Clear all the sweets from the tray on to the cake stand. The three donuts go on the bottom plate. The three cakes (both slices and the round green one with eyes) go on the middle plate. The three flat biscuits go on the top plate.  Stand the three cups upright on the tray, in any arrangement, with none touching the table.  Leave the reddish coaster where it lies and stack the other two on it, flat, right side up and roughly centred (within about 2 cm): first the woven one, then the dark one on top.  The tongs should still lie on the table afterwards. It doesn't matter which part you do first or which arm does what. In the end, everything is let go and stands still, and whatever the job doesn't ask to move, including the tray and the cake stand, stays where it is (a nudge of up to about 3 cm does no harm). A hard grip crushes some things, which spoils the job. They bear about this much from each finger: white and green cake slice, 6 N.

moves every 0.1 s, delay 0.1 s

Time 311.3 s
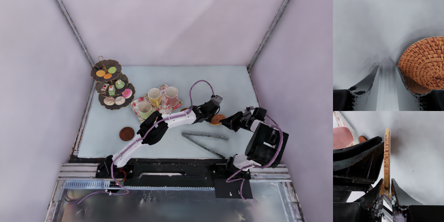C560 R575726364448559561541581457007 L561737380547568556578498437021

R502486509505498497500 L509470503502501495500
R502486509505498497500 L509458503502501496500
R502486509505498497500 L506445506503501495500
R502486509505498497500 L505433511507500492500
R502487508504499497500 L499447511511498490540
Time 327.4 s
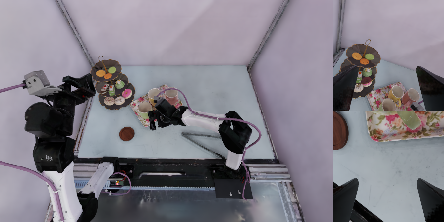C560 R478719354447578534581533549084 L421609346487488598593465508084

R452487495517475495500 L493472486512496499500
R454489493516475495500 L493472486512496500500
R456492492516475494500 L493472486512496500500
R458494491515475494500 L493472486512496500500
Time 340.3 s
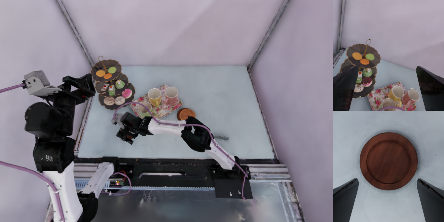C560 R439732346437574522533500594084 L421609346487488598593465508084

R502503500 L493472486512496500500
R502502500 L493472486512496499500
R502502500 L493472486512496499500
R502504501 L493472486512496499500
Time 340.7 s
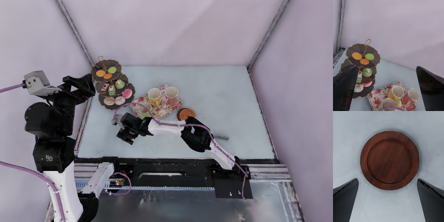C560 R439733346437575522533500594084 L421609346487488598593465508084

R502505503 L493472486512496499500
R502508502 L493472486512496499500
R502510502 L494472486512496499500
R502509502 L494472486512496499500
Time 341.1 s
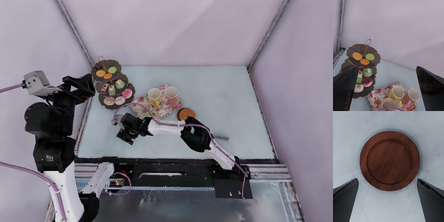C560 R438734346437575522533500594084 L421609346487488598593465508084

R503510502 L494472486512496499500
R503511502 L491472486512495499500
R503509502 L490472486512494499500
R502507502 L492472486512495500500
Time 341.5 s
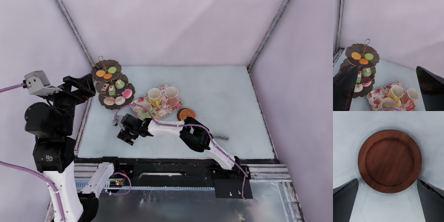C560 R439736346437575522533500594084 L421609346487488598593465508084

R502504502 L494472486512496500500
R502504502 L494472486512496500500
R503504502 L493472486512496500500
R503504502 L493472486512496500500
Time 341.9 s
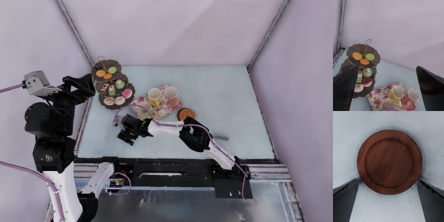C560 R438737346437574522533500594084 L421609346486488598593464509084

R503504502 L493472486512496500500
R503504502 L493472487512496500500
R503504502 L493472487512496500500
R503504502 L494472487512496500500
R503504502 L494472487512496500500
R504504502 L493472487512496500500
R503504501 L491472486512495500500
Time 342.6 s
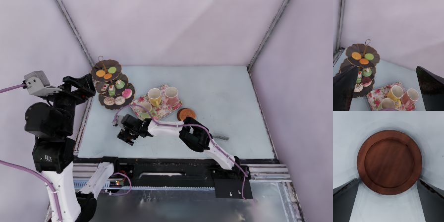C560 R438737346437574522533500594084 L421609346487488598593464508084

R504504501 L491472486512495500500
R504504501 L492472487512496500500
R504504501 L493472487512496500500
R504504501 L493472487512497500500
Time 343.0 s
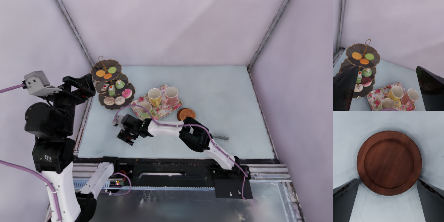C560 R438737346437574522533500594084 L421609346486488598593464509084

R504503501 L495472487512497500500
R504504501 L495472487512497500500
R504504501 L497472487512498500500
R504504501 L494472487512497500500
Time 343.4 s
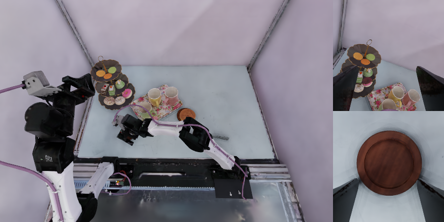C560 R438737346437574522533500594084 L421609346486488598593464509084

R504503501 L492472487512496500500
R504504501 L493472487512496500500
R504504501 L496472487512498500500
R504504501 L496472487512498500500
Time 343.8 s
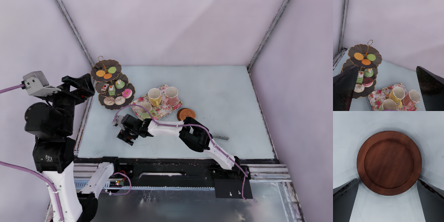C560 R438737346437574522533500594084 L420609346485488598593464510084

R504504501 L495472487512497500500
R504504501 L496472487512497500500
R504504501 L495472487512497500500
R504504500 L493472487512496500500
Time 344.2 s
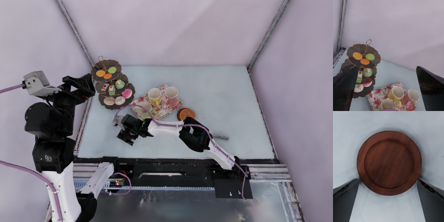C560 R438737346437574522533500594084 L421609346487488598593464508084

R503503500 L490472486512495500500
R503503499 L491472487512496500500
R503503499 L493472487512496500500
R503503499 L496472487512498500500
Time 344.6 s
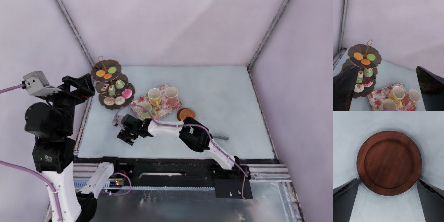C560 R438737346437574523533500594084 L419609346484488598593464511084

R503503499 L499472487512499500500
R503503499 L495472487512497500500
R503504499 L493472487512497500500
R503503499 L493472487512496500500
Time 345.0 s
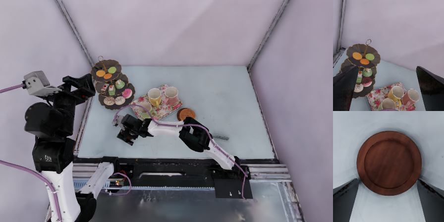C560 R438737346437574523533500594084 L421609346486488598593464509084

R503503499 L493472487512497500500
R503503499 L497472487512498500500
R503503499 L496472487512498500500
R503503499 L497472487512498500500
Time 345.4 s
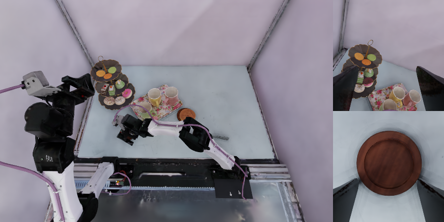C560 R438737346437574523533500594084 L420609346485488598593464510084

R503503499 L495472487512497500500
R503503499 L495472487512497500500
R503503499 L494472487512497500500
R503503499 L493472487512496500500
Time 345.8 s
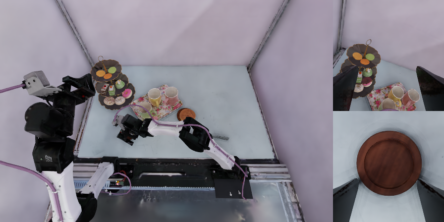C560 R438737346437574523533500594084 L421609346486488598593464509084

R503503499 L493472487512496500500
R503503499 L495472487512497500500
R503503499 L494472487512497500500
R503500499 L494472487512497500500
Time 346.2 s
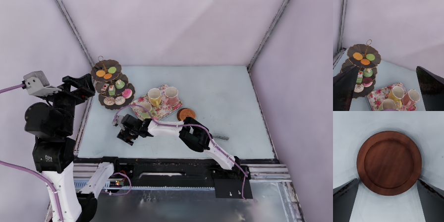C560 R438737346437574523533500594084 L420609346485488598593464509084

R503497499 L494472487512497500500
R503497499500501499495 L495472487512497500500
R503497499500501499495 L496473487512498500500
R503497499500500499492 L496472487512498500500
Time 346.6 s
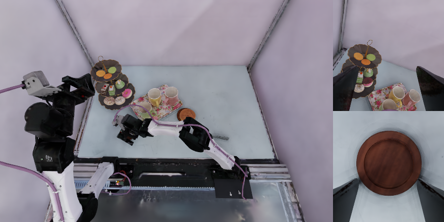C560 R438737346437574523534500594082 L420609346485488598593464510084

R502497498499500499492 L495472487512497500500
R502497498499499499495 L496473487512498500500
R502497498499499499495 L496473487512497500500
R500489499500499501506 L495473487512497500500
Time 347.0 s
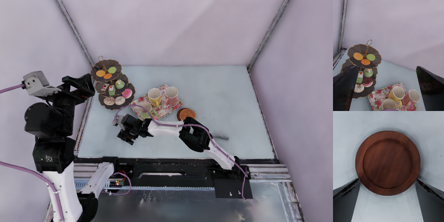C560 R438737346437574524535500594079 L420609346485488598593464510084

R497480499501499503500 L494473487512497500500
R497472499501499503500 L492473488512496500500
R497464500501499504500 L492473488512496500500
R498449500501500504500 L497473488512498500500
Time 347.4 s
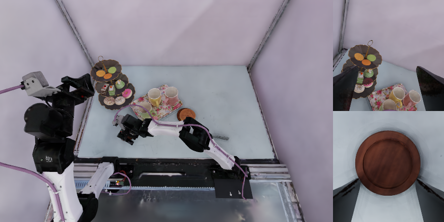C560 R438737346437574523535500594079 L420608345484487598593464511084

R497434502502500505500 L498474489511499500500
R511421506503502507500 L497473488511498500500
R505422509504502510500 L495473488511497500500
R498425511506502513500 L496474488511497500500
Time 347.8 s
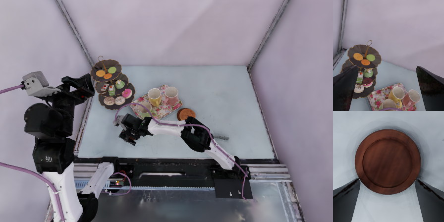C560 R444734344444580521536500593078 L420608345485487598593464509084

R506424515506504514500 L495474488511497500500
R518439513506505511500 L494474489511497500500
R532445513506506510500 L491474488511495500500
R534444516507508511500 L492474488511496500500
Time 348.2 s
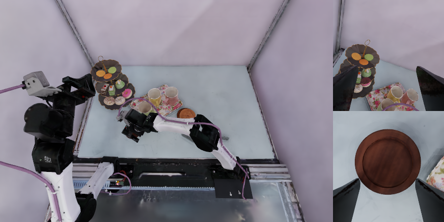C560 R452726346445580523540501592078 L420608345486487598593464509084

R517445516508506513500 L496474489511498500500
R513449516508506514500 L496474489511498500500
R514454515508505514500 L497474489511498500500
R525460514508506513500 L497474489511498500500
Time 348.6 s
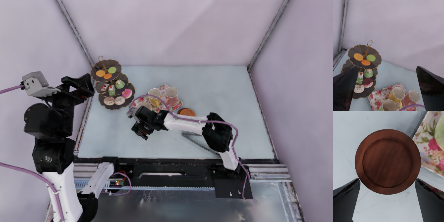C560 R465722347448581527546500589078 L420608345485487598593464510084

R514457516509505514500 L496474489511498500500
R511454518510506516500 L494474489511497500500
R511455519511506516500 L494474488511496500500
R521461517510508514500 L496474489511497500500
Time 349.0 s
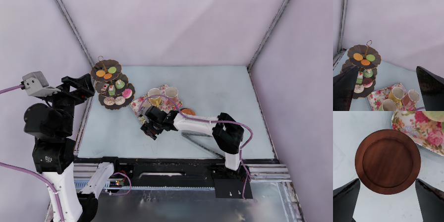C560 R477722347451582529552500586078 L420608345485487598593464510084

R513461518510506514500 L496474489511497500500
R512461521510507514500 L491474489511495500500
R513463521510507514500 L489474488511495500500
R522467521510509513500 L490474488511495500500
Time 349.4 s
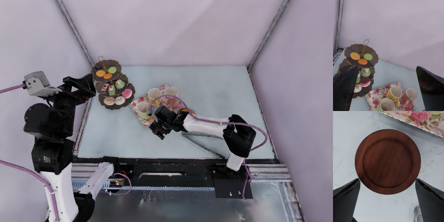C560 R488722348453582533558500581078 L421608345487487598593464508084

R514466520510507512500 L494474489511497500500
R513464524511508513500 L499474489511500500500
R513465527511508512500 L499474489511500500500
R523470529510510511500 L498474489511499500500
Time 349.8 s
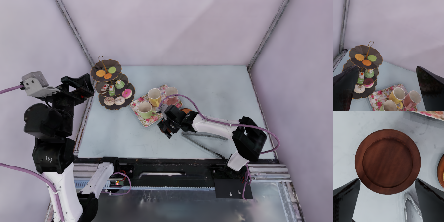C560 R499722350456582538565500576078 L419608345484487598593465511084

R515469527510508511500 L499474489511499500500
R514468530511508510500 L499474489511499500500
R514469533511508510500 L497474489511498499500
R520472538511510509500 L493474489511496499500
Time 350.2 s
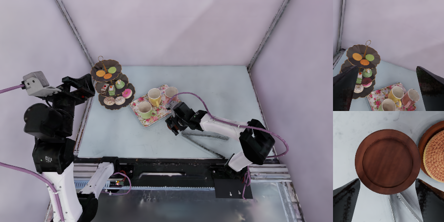C560 R510722355460582542573500568078 L421608345486487598593465508084

R514472534511508509500 L493474488511496499500
R512472536511507509500 L493474489511496500500
R511473538512506508500 L494474489511496500500
R515474543512507508500 L494474489511497500500
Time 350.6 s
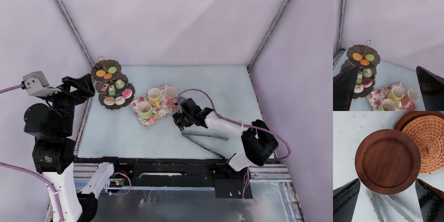C560 R520723361466582546581500559078 L421608345486487598593465509084

R510475538512505508500 L493474489511496499500
R504482533512502507500 L493474489511496500500
R498489528512500507500 L496474489511498500500
R496494527511499506500 L496474489511498500500
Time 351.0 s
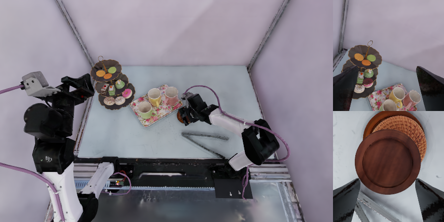C560 R528723368471581551587500550078 L420608345485487598593465510084

R496494528511499506500 L495474489511497500500
R492488527512498506500 L496474489511498500500
R488486524512497507500 L496474489511498500500
R485484522513496507500 L495474489511497499500
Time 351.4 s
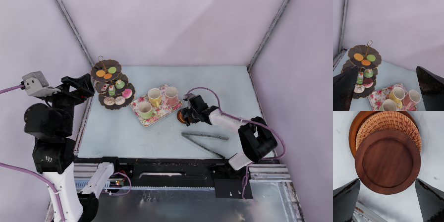C560 R531729369474582551588499547078 L420608345485487598593465510084

R485486521512496507500 L497474489511498500500
R486487521512496506500 L497474489511498500500
R486487521512496506500 L496474489511497499500
R486486521512496506500 L494474489511496499500
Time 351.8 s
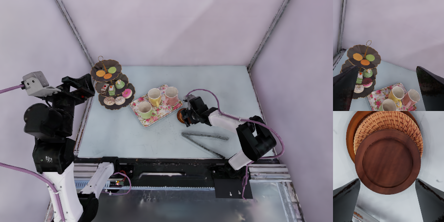C560 R531731369474582551588500547078 L420608345486487598593465509084

R486484521512496506500 L494474489511496499500
R486482521511496506500 L491474488511495500500
R487481520511496506500 L491474488511495500500
R488481519510496505500 L492474488511496500500
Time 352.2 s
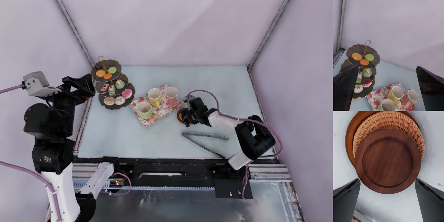C560 R530732370473581552588500547078 L421608345486487598593464508084

R488481518510496505500 L493474489511496500500
R488481518510496505500 L493474489511497500500
R488481518510496505500 L495474489511497500500
R488481518510496505500 L495474489511498500500
